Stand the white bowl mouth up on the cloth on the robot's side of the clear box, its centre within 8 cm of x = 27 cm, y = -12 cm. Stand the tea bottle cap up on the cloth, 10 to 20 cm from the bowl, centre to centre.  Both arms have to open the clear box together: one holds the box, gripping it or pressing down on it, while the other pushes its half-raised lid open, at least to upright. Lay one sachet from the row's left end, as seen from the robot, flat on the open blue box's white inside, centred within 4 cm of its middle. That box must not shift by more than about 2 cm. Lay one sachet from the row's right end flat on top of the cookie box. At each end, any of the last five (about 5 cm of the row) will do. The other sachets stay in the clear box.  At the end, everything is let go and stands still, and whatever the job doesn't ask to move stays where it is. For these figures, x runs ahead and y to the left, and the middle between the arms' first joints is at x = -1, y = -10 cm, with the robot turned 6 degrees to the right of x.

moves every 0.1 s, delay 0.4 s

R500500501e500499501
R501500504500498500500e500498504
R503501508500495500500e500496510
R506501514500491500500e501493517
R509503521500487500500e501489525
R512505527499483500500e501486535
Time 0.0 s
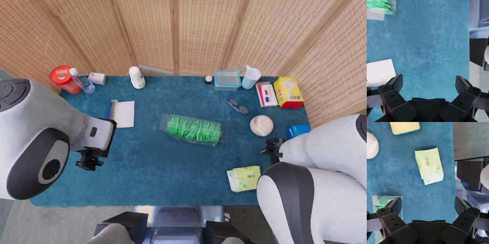C568 R565636263500600499488499401085e550551147 L437636277500600499488499401085e425550160

R515508532499480500500e502484543
R518511537498478500500e503483551
R520513542498476500500e505483557
R522516545498474500500e506484562
R524519548498471500500e508486566
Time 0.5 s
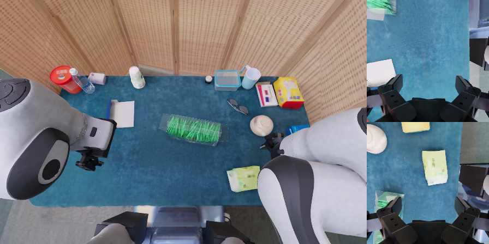C568 R566635268500600501501501400085e550549151 L437636277500600499488499401085e425550160

R526523550497470500500e510489570
R528527552497468500500e512492573
R529531553498468500500e514496575
R530535554498467500500e515500576
R531539553498466500500e517505575
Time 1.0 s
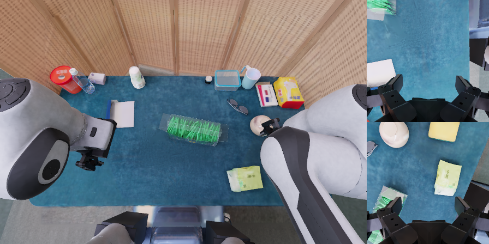C568 R573639281500600501532501405085e552544167 L437636277500600499488499401085e425550160

R532542551498466500500e519509575
R532545550498466501500e520513573
R532548548498467501500e521517571
R533549545498468501500e522521568
R532551542499469501500e522524564
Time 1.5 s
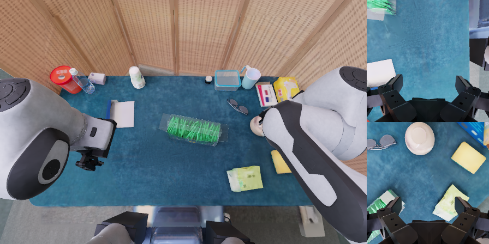C568 R582649298501600501567500425085e556543189 L437636277500600499488499401085e425550160

R529551539499470501500e522526559
R526550536499472501500e522527554
R523549533499474501500e521528549
R522546530500476501500e520528544
R520543526500478501500e518527539
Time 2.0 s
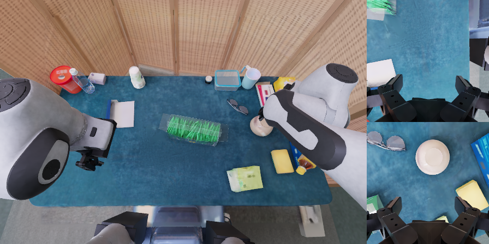C568 R594664312501600500591499458085e562548210 L437636277500600499488499401085e425550160

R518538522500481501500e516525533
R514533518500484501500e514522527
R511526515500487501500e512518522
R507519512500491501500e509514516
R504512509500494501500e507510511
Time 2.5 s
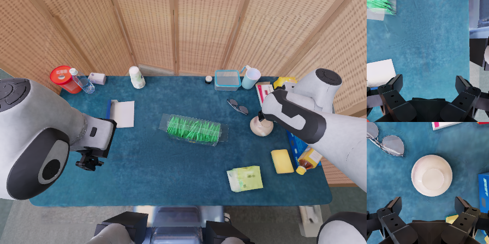C568 R602680321501600500599499487085e568556224 L437636277500600499488499401085e425550160

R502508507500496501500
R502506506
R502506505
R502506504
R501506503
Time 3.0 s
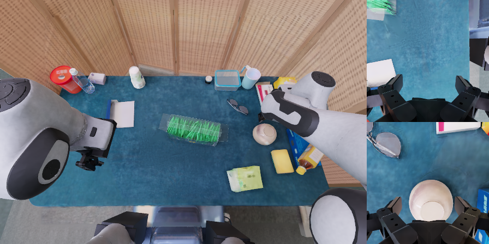C568 R605687324501600500600499499085e571560230 L437636277500600499488499401085e425550160

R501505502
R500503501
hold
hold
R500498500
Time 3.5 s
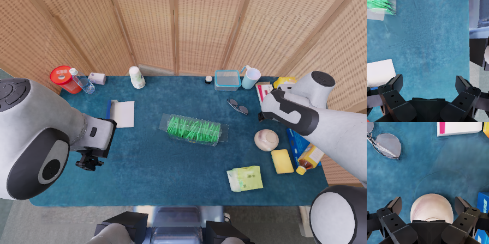C568 R605688325500600500600500501085e571561231 L437636277500600499488499401085e425550160

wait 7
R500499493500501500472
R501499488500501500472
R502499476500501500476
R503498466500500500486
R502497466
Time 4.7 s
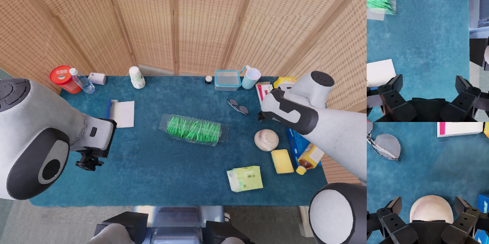C568 R605688326500600500600500501085e572562232 L437636277500600499488499401085e425550160

R501495466
R500495469
R499495472
R499496475
R499497479
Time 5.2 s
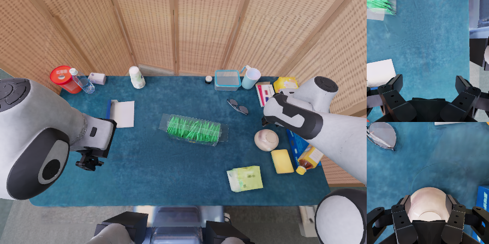C568 R607689319500600499600500501057e572560229 L437636277500600499488499401085e425550160

R499497482
R499497483
R500498484
R500498484
R500498485
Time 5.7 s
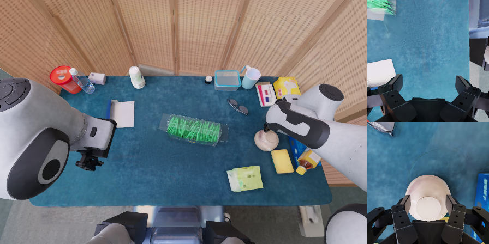C568 R608688312500600499600500501057e571557225 L437636277500600499488499401085e425550160

R499498488
R499497491
R499498493
R499498494
R499498494
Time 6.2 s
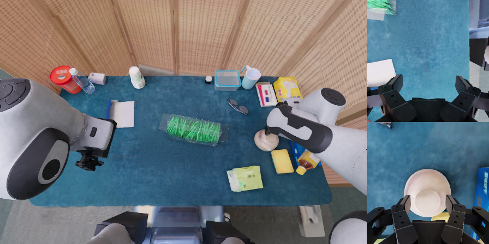C568 R608688309500600499600500501057e571556223 L437636277500600499488499401085e425550160

R498499496
R498499498
hold
hold
hold
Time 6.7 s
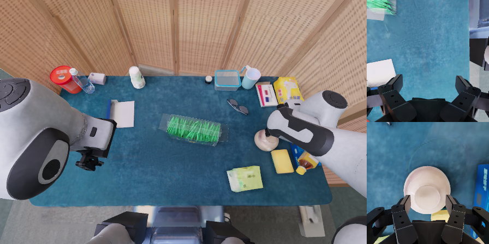C568 R608688307500600499600500501057e571555221 L437636277500600499488499401085e425550160

hold
hold
hold
hold
R501503501
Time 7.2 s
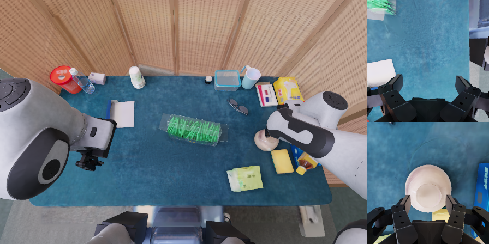C568 R608687307500600500600500501057e570554221 L437636277500600499488499401085e425550160

R501506501
R501511501
R501516501
R501519501500501501500
R501520502
R501517502
R501513502
R502509502
R502506503
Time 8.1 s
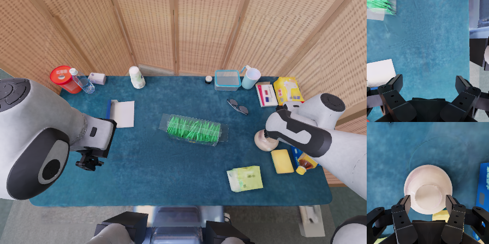C568 R608689306500600500600500501057e570555221 L437636277500600499488499401085e425550160

R502504503500500500460
R502504503500500500460
R502504502500500500460
R501504502500499500460
R501504502500499500460
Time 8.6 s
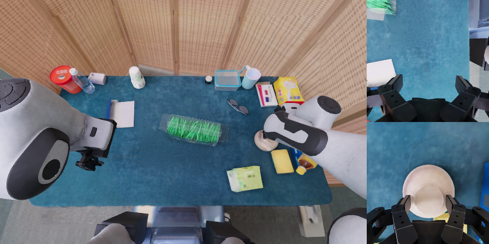C568 R608693306500600500600500500057e571556223 L437636277500600499488499401085e425550160

R501504502500500500460
R501504502
R501504502
R501504502
R501504502
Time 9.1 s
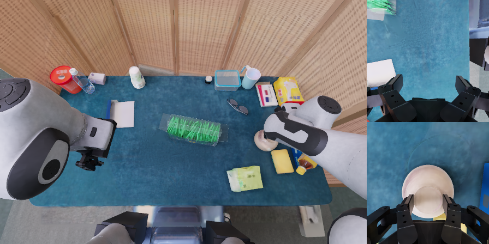C568 R608693306500600500600500500046e571556223 L437636277500600499488499401085e425550160

R501501502
R501497502
R501488502
R501479502
R501470502
R500462500
R499461497
R498463494
R497470493
R497477492
R497482491
R497485491
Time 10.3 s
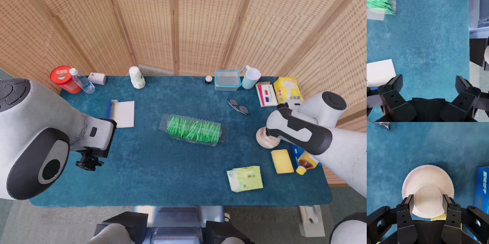C568 R609688309500600502600500500046e571555222 L437636277500600499488499401085e425550160

R497485492
R498486493
R498488495
R499493496
R499499497
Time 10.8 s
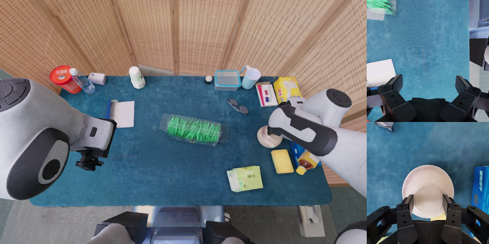C568 R609685309500600501600500500046e570554220 L437636277500600499488499401085e425550160

R499503497
R499505498
R499504499
R500502501
R501501502
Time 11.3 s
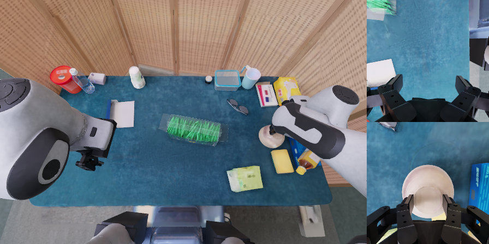C568 R608680307500600500600500500046e569552217 L437636277500600499488499401085e425550160

R501500503
R501500503
R501500503
R501500503
R501501502
R501501502
hold
R500498500500500502490 L502500501501501498460
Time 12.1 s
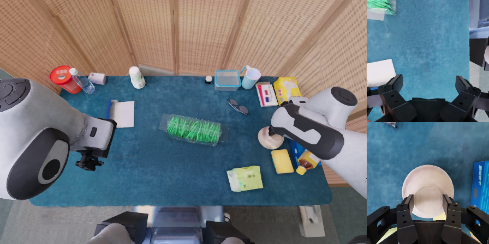C568 R608681306499600500600501500046e569552217 L437636277500600499488499401085e425550160

R499494500500500504490 L505500502501501497460
R497484500500500510490 L512499504502503492460
R494474500500500516490 L518498507504505487460
R491461499499499522490 L526497510506508481468
R489452500500499526490 L531497511507510478477
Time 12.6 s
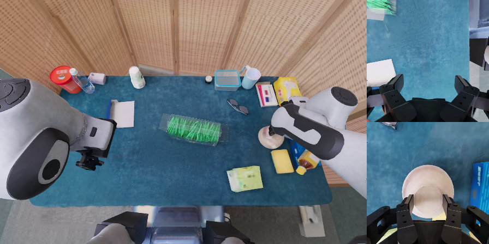C568 R608681307500600500600500500046e569552217 L437636277500600499488499401078e425550160

R487447501500498529490 L534497511508511476486
R485446501501498530490 L535499510508511475500
R478450501501498531490 L536500509508511475500
R470454500502498531490 L536500509508511475500
R459463498502497529490 L533501509508510477500
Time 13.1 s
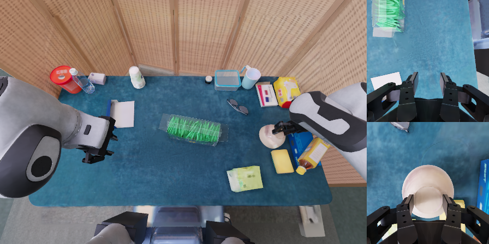C568 R607672306480598500598520498046e571551215 L444634280517598503483506402034e421550161

R452471497502497527490 L531501509508510479500
R452477497501497524490 L526502508507508482500
R450480495501498522490 L524502508506507483500
R448482493502498521490 L523501507506507484500
R446483491502499521490 L523501508506507484500
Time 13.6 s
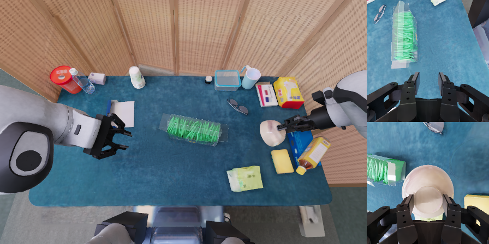C568 R600657304449586500586551498046e573551212 L456632284546589507474521406031e413551163

R456486491502499517490 L518502506505505488500
R456484489502499517490 L518502506504505488500
R453482488503499518490 L519502507505506487500
R448480486503500520490 L521501508505506485500
R457482488503500517490 L517502508505505488500
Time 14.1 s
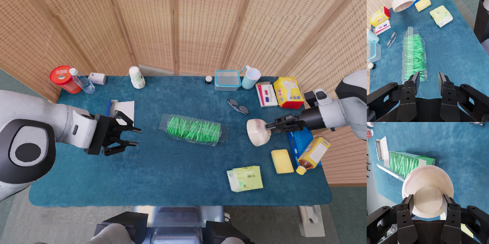C568 R583653302430572499572570498046e573551212 L464631287563577508472532410031e408550168

R456482488503500517490 L517501509505505489500
R454481488503500518490 L518500510505505488500
R449480487503500520490 L521498511506505486500
R458482489503500516490 L517499511505504489500
R457482489503500516490 L517499511505505489500
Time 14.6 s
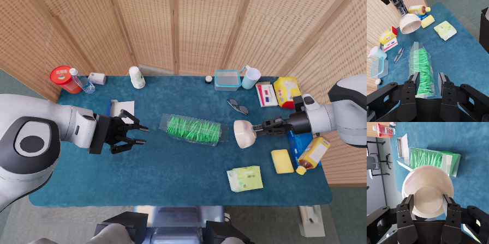C568 R569650299419558499558581498046e571550211 L470631288575566506472540413031e404550173

R455480489503500517490 L518498511505505488500
R449478488503500520490 L520497512505506486500
R458481490503500516490 L516498509504506488500
R456481489503500517490 L517498509504506488500
R455480489503501518490 L518497510505506487500
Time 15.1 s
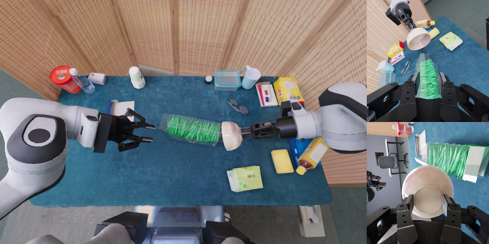C568 R556648296411545499545589498046e570549210 L475630290583555505473548416031e401549179

R451478489503501519490 L520496510505507486500
R459481491503501516490 L516498509504506489500
R462482491503501515490 L516499510504506489500
R467481493503501514490 L516498510505505489500
R469481494503501513490 L516498510505505488500
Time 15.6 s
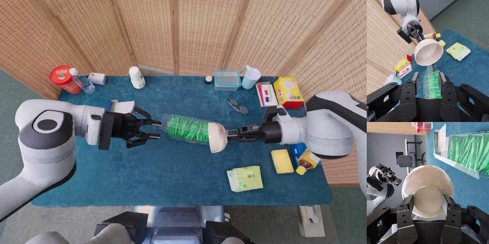C568 R540645292403526499526597498046e568549210 L482629292592540502477556421031e401548188

R473482495503501512490 L515499510504504490500e527494530
R477484496503501511490 L512500509504504492500
R481485497503501510490 L512501509504504493500
R484485498503501509490 L511500509504504492500
R486486499503501508490 L512500509504503492500
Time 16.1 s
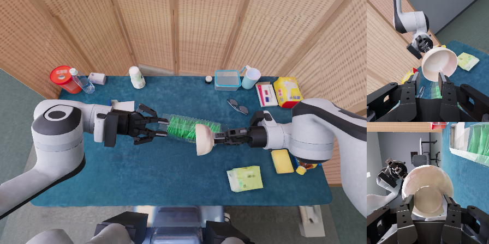C568 R528642289401512499512599497046e567549211 L487628294596526497481563424031e405546197

R486486499503501508490 L512501508504503492500
R488487500503501507490 L510501507503502494500
R491487500503501506490 L509501507503503495500
R493488501503501506490 L508500507503503495500
R494488501503501506490 L506500506503502496500
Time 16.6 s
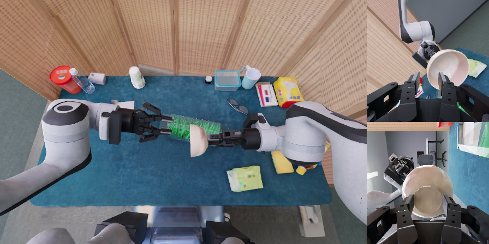C568 R522641288400506499506600497046e566549211 L491627295598517494484566427031e412545204

R494488501503501505490 L505501506503501497500
R495488501503501505490 L504502505
R496491501502501504490 L503500504
R498494500501501503490 L502500503
R500497500 L502499502
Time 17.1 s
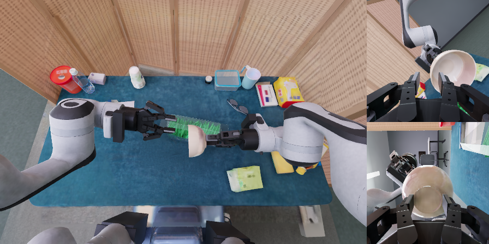C568 R521641287400505499505600498046e566549211 L493627296599511491485568429031e419545209

L502500502
L502500501
hold
hold
hold
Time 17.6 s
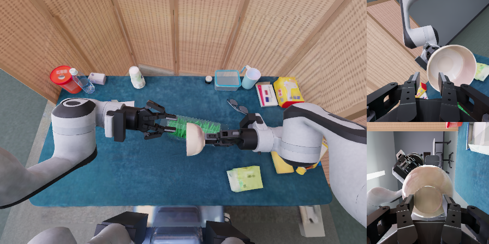C568 R520638288400500500500600500046e566549211 L494627297599510491486570430031e421545210

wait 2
L504500500
L508500499
L518500499
L524501498
L522503499
L521505499
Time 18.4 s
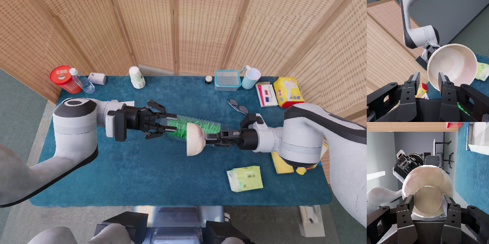C568 R520638287400500500500600500046e566549211 L494627297599510491486570430031e422545211

L518506501
L517506501500499503500
L515506501
L511505502
L510505502
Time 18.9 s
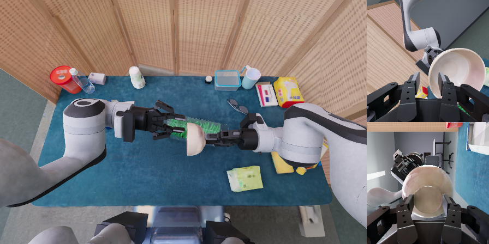C568 R520638287400500500500600500046e566549211 L501626296599508490487570430031e424545212

L510504502
L511504502
L510504501
L508504501
L507504502
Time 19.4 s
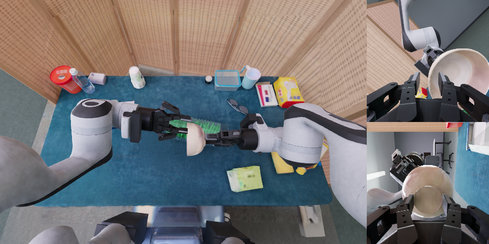C568 R520638287400500500500600500046e566549211 L505627296599508489487570430031e426545212

L505504502
L504504502
L503504502500499502469
L503504502500499502469
L503504502500499502471
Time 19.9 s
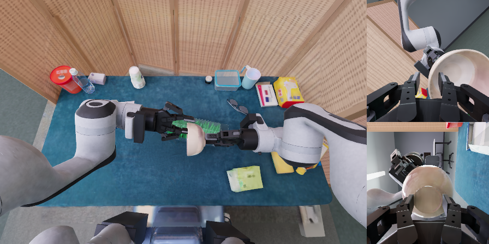C568 R520638287400500500500600500046e566549211 L508627296599508489487570430031e427545212

L502503502500499502480
L501501502500499501490
R497500498 L500499501499499501493
R496499498 L500499501499499500493
R496499498 L499499501499499500493
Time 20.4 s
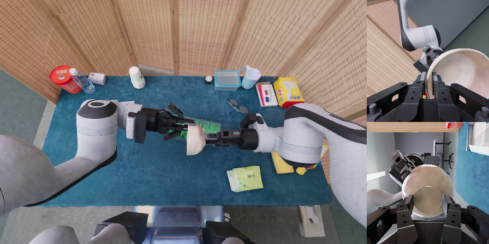C568 R520638288400500501500600499046e566549211 L509628296599509490486570430009e427545213

R496499497
R496499497
R496499497
R496499497
R496499497
R496499497
R496499497
R496499497 L499498501
R496499497 L499498501
R496499497 L499498501
R496499497 L499498501
R496499497 L499498501
R496499497 L499498501
R496499497 L499498501
R496499497 L499498501
R496499497 L499498501
R496499497 L499498501
R496499497502498500524 L499498501
R496499497502498500524 L499498501
R496499497502498500524 L499498501
R497501498501499499516 L499496500
R501502499500500499507 L499496499499501499495
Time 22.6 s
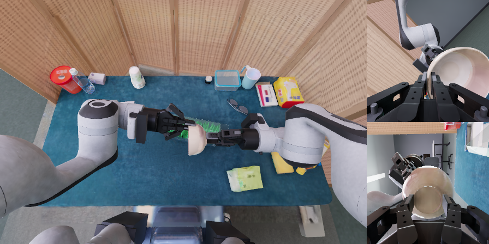C568 R521638288400500501500600498046e566549211 L509628296599510490485571431007e428545213

R504503500 L499496498499501499495
R504503500 L499496498
R504503501 L499496498
R504503501 L499496498
R504503501 L499496497
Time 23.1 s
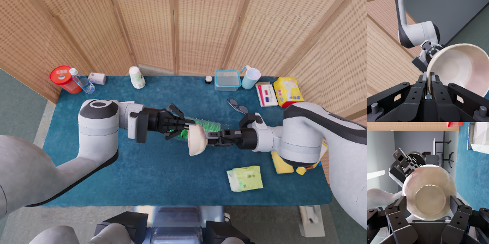C568 R519637287400500499500600500070e565549210 L509629297599511491486570430005e428545213

R503502501 L499497497
R501502501 L499499498
R500502501 L499500498
L499501498
R505501501500500500515 L499503497500500503495
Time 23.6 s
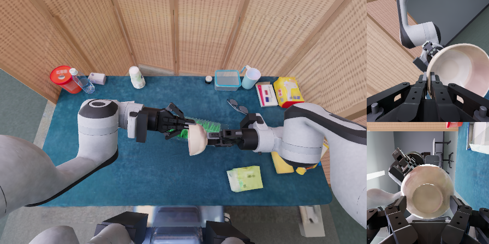C568 R520637287400500500500600500070e565549210 L509628297599511491486570430005e428545213

R511501500500500500515 L499506495500500505495
R526502500500501498511 L499511493501500510495
R539502501499502496500 L499516490501499514495
R533500502499502497500 L499513491501499512495
R537500503499503494500 L498514488500499513495
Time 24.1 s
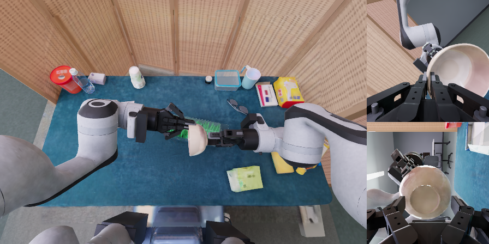C568 R520638287400501500501600500078e566549210 L509628296599511490485569430005e427545212

R538500502497504492500 L496517485500498515495
R538501502497504490500 L496519485500498516495
R542503502495506487500 L497520483501498517495
R545504502494507485500 L496521482501499518495
R540504502494507485500 L496520483501499517495
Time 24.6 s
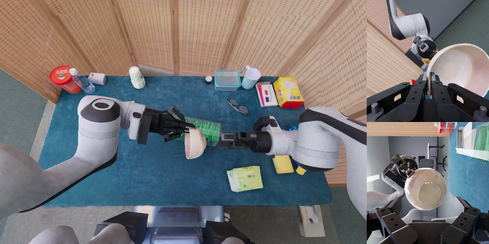C568 R532641286400506504506600499085e568548209 L509633294596526489474567430005e422544209

R542504502494508484500 L496521483501499518495
R543504501494509484500 L495523483501498519495
R539504501494508485500 L496522485501498518495
R541504500494509485500 L496522484501498518495
R542506500493509484500 L495523484501498519495
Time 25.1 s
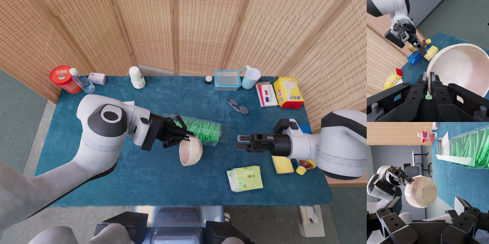C568 R548644286403523511523597494085e567547204 L508639289588546488460560431005e417544204

R539505500494508485500 L495522485501498518496
R540505499494509485500 L495523484501499519496
R542506499494509484500 L494524484502499520496
R539505499494509486500 L494523486502499518496
R540505499494509485500 L495523486502498518496
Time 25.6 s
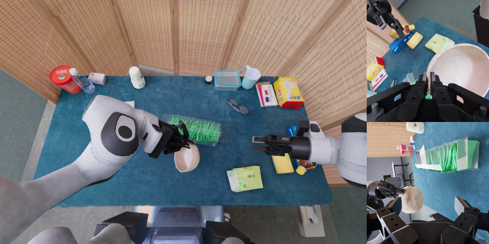C568 R564648286412543519541590485085e565545198 L508646284575565489447549430005e416544201

R542506499494510485500 L494524485502498519496
R539506500494509486500 L494524486502498518496
R541506499494510486500 L495525486502499519496
R543506499494510485500 L495527487502499520496
R539506500494510486500 L495527489502499519496
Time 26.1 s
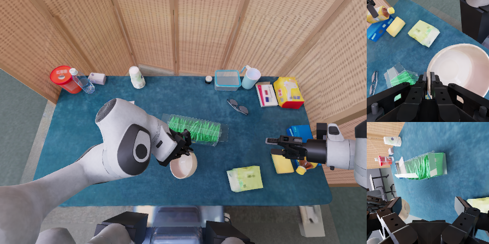C568 R580651285425562525557579476085e563544194 L507653279558581489437535431005e418543199

R541506500494510486500 L496529490502499519496
R542506499494510485500 L496532490501499520496
R539506499495510486500 L496531491501499518496
R541506499495510486500 L497536491501500519496
R542507499495510486500 L498541492500500519496
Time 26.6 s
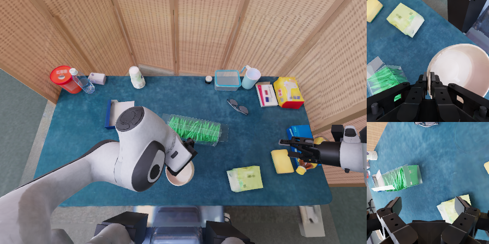C568 R597655284443577528568564465085e562544192 L506659273538592490431520431005e422543197

R539507499495510487500 L499541494500500518496
R539508499495510487500 L501547497500500517496
R540510499494511486500 L502551500500500517496
R539512499494510487500 L503552502500500516496
R541515499494511486500 L504552503500501514496
